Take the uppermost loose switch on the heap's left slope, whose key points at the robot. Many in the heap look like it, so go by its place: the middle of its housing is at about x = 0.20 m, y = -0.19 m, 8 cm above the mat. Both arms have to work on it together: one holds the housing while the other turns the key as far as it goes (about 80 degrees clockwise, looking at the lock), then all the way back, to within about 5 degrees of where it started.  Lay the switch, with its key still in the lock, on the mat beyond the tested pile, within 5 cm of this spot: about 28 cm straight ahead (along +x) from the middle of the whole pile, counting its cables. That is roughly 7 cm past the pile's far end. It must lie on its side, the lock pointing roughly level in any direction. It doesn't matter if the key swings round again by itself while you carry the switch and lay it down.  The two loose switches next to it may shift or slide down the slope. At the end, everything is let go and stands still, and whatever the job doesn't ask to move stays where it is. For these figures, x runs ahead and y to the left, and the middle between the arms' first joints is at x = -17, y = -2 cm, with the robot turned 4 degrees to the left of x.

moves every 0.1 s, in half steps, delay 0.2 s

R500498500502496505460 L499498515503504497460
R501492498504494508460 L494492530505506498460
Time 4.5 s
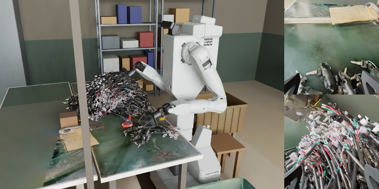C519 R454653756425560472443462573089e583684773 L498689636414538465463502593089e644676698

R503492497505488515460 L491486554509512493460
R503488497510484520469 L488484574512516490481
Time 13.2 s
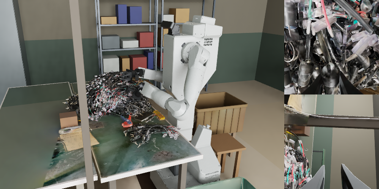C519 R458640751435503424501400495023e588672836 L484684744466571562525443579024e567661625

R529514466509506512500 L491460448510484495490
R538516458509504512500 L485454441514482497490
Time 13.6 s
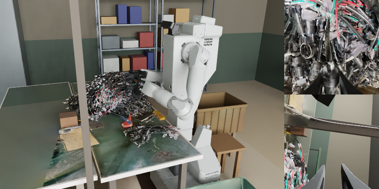C519 R463642744434502425509401489023e592672833 L481675734461568562516438577024e571657618

R536516458509506512500 L486460431512482496490
R539516457509506512500 L473454427511480498490
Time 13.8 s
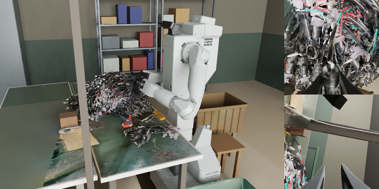C519 R467644741432502427513402485023e595671832 L481672729459565564511434574024e574654614

R536516458510508512500 L468460429512478496490
R535514462509506512500 L470466441512480496490
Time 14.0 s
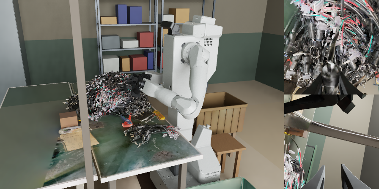C519 R471646736431502428517403481023e598671830 L479668723456562565505430571024e576652611

R526514458508506513500 L468468448513480494490
R519518454510506514500 L466468454515480493490
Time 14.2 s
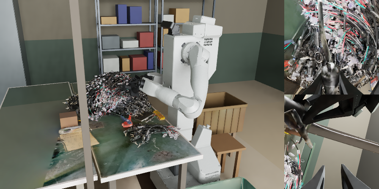C519 R474647731430501429521405477023e601671829 L475663716452561563499428569024e578649608

R514518454509506510500 L464470459515480495490e511510506
R502514460506504508500 L468474465511482498490e511516510
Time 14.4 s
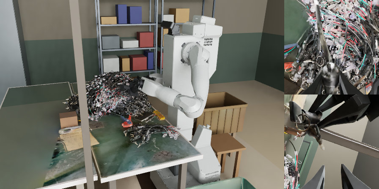C519 R477649727428500430526407473023e603671828 L472660711449559562493425565024e579648606

R492508468504504508500 L476484477512486496490
R489506471504504508500 L485488488510490495490
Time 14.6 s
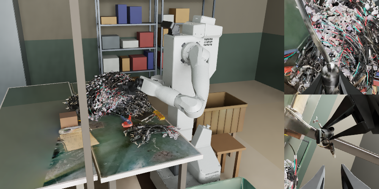C519 R479651722428501431528409470023e603671826 L467656706445557561488422562024e580648606

R492504474502504505500 L483482488510492497490
R495504479502504505500 L483484488507492498490
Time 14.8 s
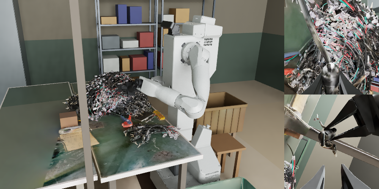C519 R479652719427500431531410468023e602673824 L466656703443557560483421559024e581649606

R495502485 L488486492506494500490e503518516
R494502487 L489490494504496499490e504520518
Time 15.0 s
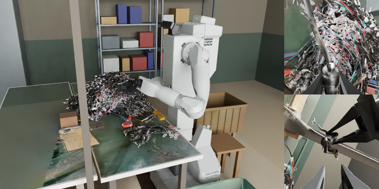C519 R478653717427499432532411466023e601674822 L464655702442556560480419556024e581649607

R494502487501502503500 L494490500506498500490
R495502485 L497498501505498498490
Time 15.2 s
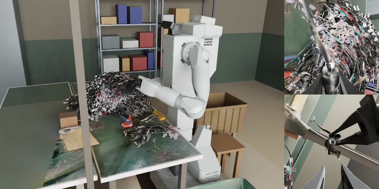C519 R478653716426499432533412466023e600674821 L462653699440555558479419554024e581650607

R496502488501504503500 L494494498505498498490
R495500490 L493490495504498499490
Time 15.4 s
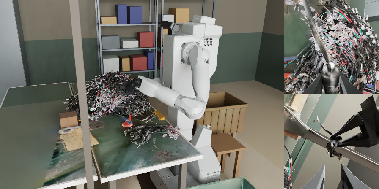C519 R478654714426499432533412465023e599675820 L462653699440554559478418553024e581651608

R498500495 L494492498e502514513
L499494504e503516514
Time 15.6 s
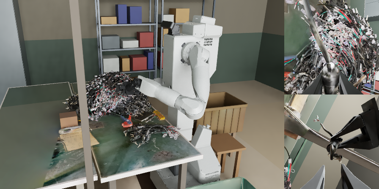C519 R478654713426499433534413464023e599675820 L462653699440554559477418552024e581651608

L501498509
L505502510
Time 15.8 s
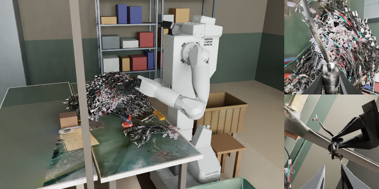C519 R478654713426499433534413464023e599675819 L460652697439554558476418551024e581652609

L502500505
L501498503
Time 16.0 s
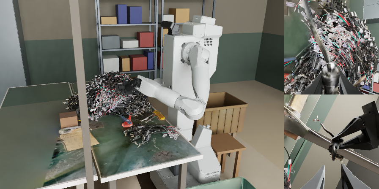C519 R478654713426499433534413464023e599675819 L460652698439553558476417551024e581653610

hold
hold
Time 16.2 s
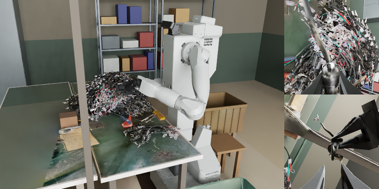C519 R477654713425499434533413464023e599675819 L461652698439554559476417551024e581653610

hold
hold
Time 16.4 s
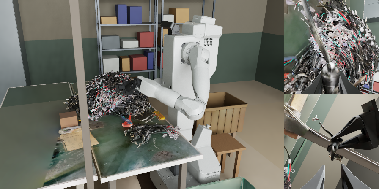C519 R477654713425499434533413464023e599676819 L461652698440554559476417551024e582653610

hold
hold
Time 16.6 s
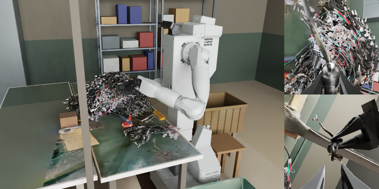C519 R477654713425499434533413464023e599676819 L461652698439553559476417551024e582653610

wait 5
R487498489498502495500
R477498481496504488500
R481492482494502492500
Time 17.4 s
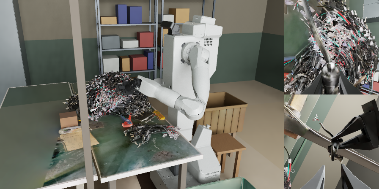C519 R477654713425499434533413464023e599676818 L461652698439553559477417551024e582653610

R485490484495500496500
R486496486498500495500
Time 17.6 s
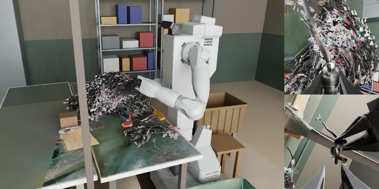C519 R474654711423501436529411464023e598677815 L461652698439553559477417551024e582653610

R486502486498500493500
R488496485
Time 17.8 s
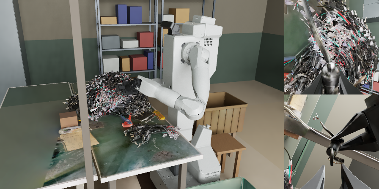C519 R473653710423501436527410465023e596678812 L461652698439553559477417551024e582653610

R495496490
R494502492
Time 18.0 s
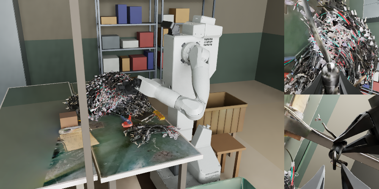C519 R471653709423502437526410466023e595679810 L461652698439553559477417551024e582653610

R491502490
R490502488
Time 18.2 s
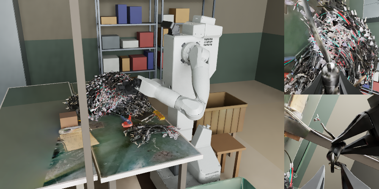C519 R471653708423502437526410466023e595680809 L461652698439553559477417551024e582653610

R493500491
R498500495500500500494
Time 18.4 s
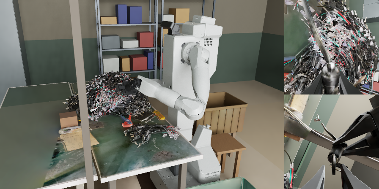C519 R470653708423502437525410466023e594680808 L461652698439553559477417551024e582653610

R501500498501500498494
R503500499501500498489
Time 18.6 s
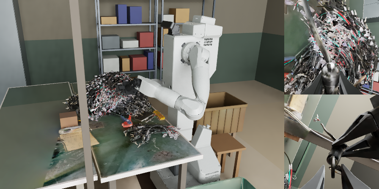C519 R469653707423502437526410466022e593681808 L461652698439553559477417551024e582653610

R503500499498498499491
R501500498500498500493
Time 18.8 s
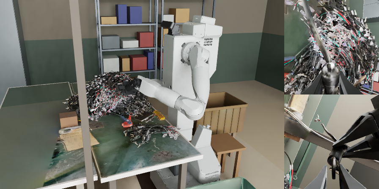C519 R469654707422503437525409466016e593681807 L461652698439553559477417551024e582653610

R500500500500498500495
R502500501500500500495
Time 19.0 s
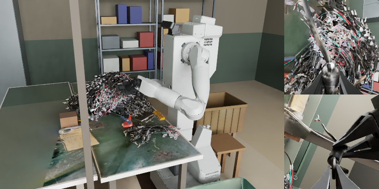C519 R469653707423503437525409466007e593681807 L461652698439553559477417551024e582653610

hold
hold
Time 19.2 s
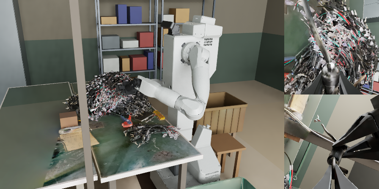C519 R469653707423503437525409466005e593681807 L461652698439553559477417551024e582653610

hold
R500500500500500500504
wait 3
R500500500493496491500
R499500502485494484500
R501498498476490477500
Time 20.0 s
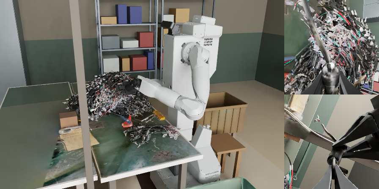C519 R469653707423503436524409467005e593681807 L461652698439553559477417551024e582653610

R501498498474490472500
R500498500472490471500
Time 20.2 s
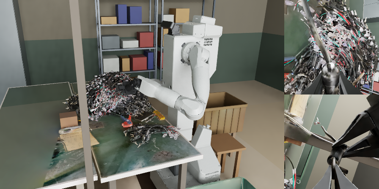C519 R469653707425504434519405473005e593681806 L461652698439553559477417551024e582653610

R500498500472490471500
R500498500472490471500
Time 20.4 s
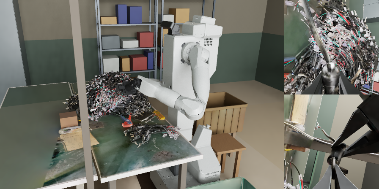C519 R469653707428505431510402483005e594681804 L461652698439553559477417551024e582653610

R500498500472490471500
R500498500472490471500
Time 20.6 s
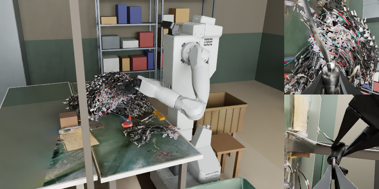C519 R469653707431506428499400493005e595681802 L461652698439553559477417551024e582653610

R500498500472490471500
R500498500472490471500
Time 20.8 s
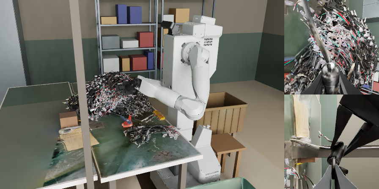C519 R468653707434506425489401502005e595681799 L461652698439553559477417551024e582653610

R498498499472490471500e492502497
R498498499471490473500e488504504
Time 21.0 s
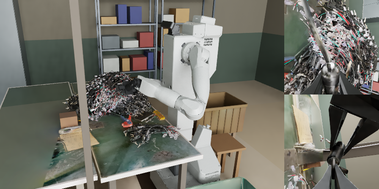C519 R468653707437505422478403511005e596681797 L461652699439553559477417550024e582653610

R497498501473490473500
R497498501474490472500
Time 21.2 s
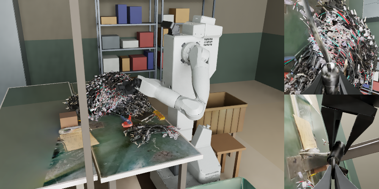C519 R469654707440504420467408520005e596681796 L461652699440553559477417551024e582653610

R496498501474490472500
R496498499471492473500e489504502
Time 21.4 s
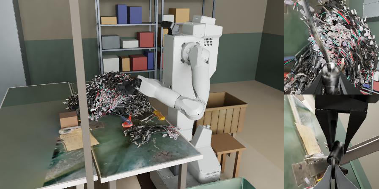C519 R469654707444502417458413527005e595682796 L461652699440553560477417551024e582653610

R496498499472492471500e486504510
R497500501478492477500
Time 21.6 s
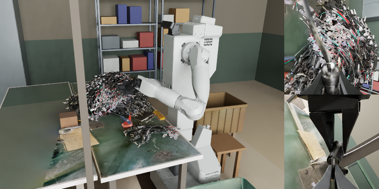C519 R468654707447500415448421533005e594682795 L461652699440553559477417551024e582653610

R497498501485494484500
R497498501488496487500
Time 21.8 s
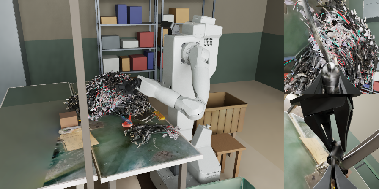C519 R468654707449497414440430539005e593682796 L461652699439553559477417551024e582653610

R497498501488496487500e490502511
R496498499489496490500e488502515
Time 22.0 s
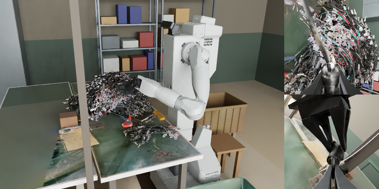C519 R468654707450495413436435541005e593682796 L461652699440553559477417551024e582653610

R500500500500500500500
R500500500500500500500
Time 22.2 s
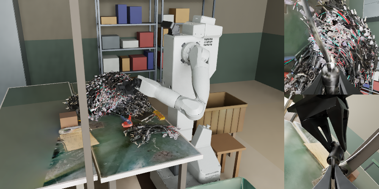C519 R469654707452494413432439542005e593682796 L461652699440553559477417551024e582653610

hold
hold
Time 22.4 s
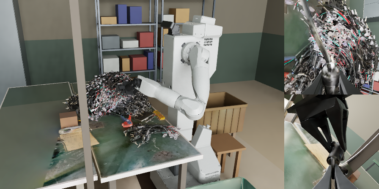C519 R468654707452494413432439542005e592682798 L461652699440553559477417551024e582653610

hold
hold
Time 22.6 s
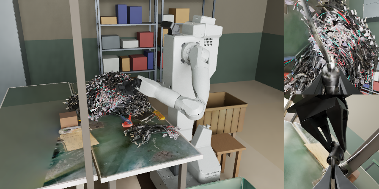C519 R468654707452494413432439542005e592682798 L461652699440553559477417551024e582653610

R500498500506502506500
R500500500515506516500
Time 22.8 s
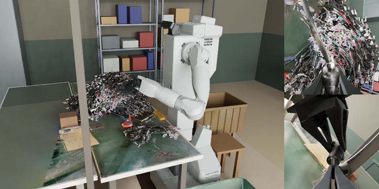C519 R468654707452494413432439542005e592682798 L461652699440553559477417551024e582653610

R500498500523508525500
R502498501526510528500
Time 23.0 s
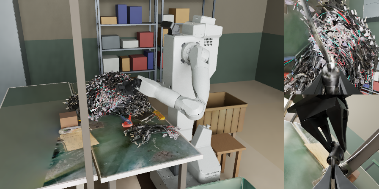C519 R468654707451495413434437541005e591682798 L461652699440553559477417551024e582653610

R502500501528510529500
R502500501527510531500
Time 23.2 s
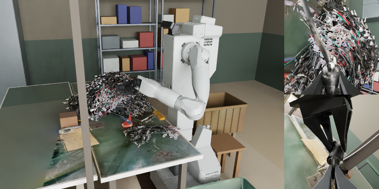C519 R468654707449498414441429538005e591682800 L461652698439553559477417551024e582653610

R502500501527508531500
R502500501528508529500
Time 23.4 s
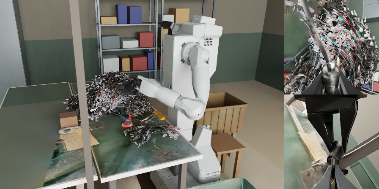C519 R468654707446500416450420532005e591682801 L461652698439553559477417551024e582653610

R502500501528510529500
R503498499526510528500
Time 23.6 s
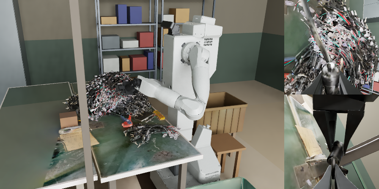C519 R468654707443502418460412526005e591682803 L461652698439553559477417551024e582653610

R504500499526510528500
R504500499528508529500
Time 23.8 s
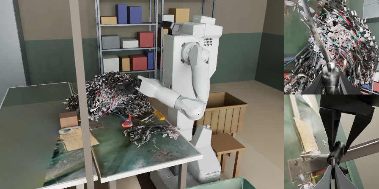C519 R468654707440504420469407519005e590682805 L461652698439553559477417551024e582653610

R504500499528508529500
R503502497528508529500
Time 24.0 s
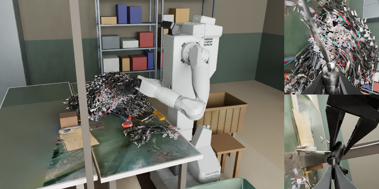C519 R468654707437505423479403511005e590681806 L461652698439553559477417551024e582653610

R503502497528508529500
R503502497528508529500
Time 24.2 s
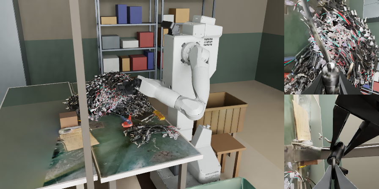C519 R469654707434505425489401502005e590681809 L461652698439553559477417551024e582653610

R503502499528508529500
R501500496528508529500
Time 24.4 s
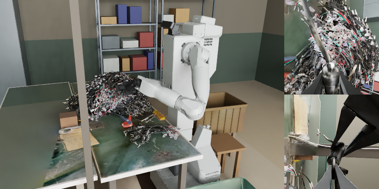C519 R469654707431505428499400493005e589681810 L461652698440554559477417551024e582653610

R501502498525508526500
R503500497522506523500
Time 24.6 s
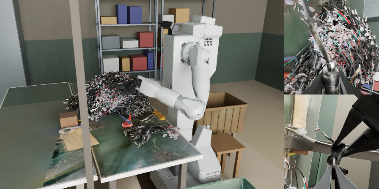C519 R469654707428505431509402484005e588681812 L461652699440554559477417551024e582653610

R501502498517504517500
R501502498514504514500
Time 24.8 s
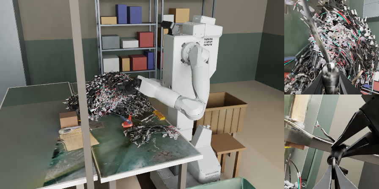C519 R469653707425504434516404476005e587680814 L461652699440553559477417551024e582653610

R501502498510502512500
R501502496509502510500
